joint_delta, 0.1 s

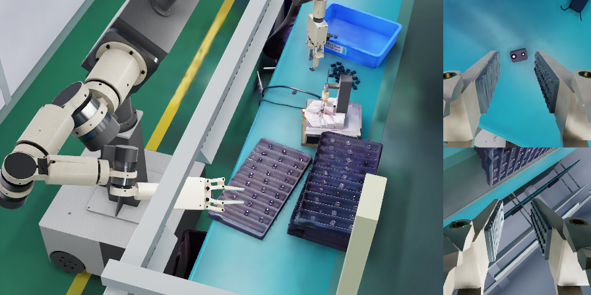R joints 70 1 122 120 133 2 -15, 592 -468 289, 81 49 -32, -22 77 60, 24. L joints -52 57 36 -85 -109 66 -79, 613 431 42, 0 0 -100, 59 -81 0, 30. Base. Head 0 60. Camera 925 -1649 1761, -21 66 -72, 95 30 0

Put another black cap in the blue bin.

R500500500500500500500501 L503502502500501495484501 B500500500 E500500
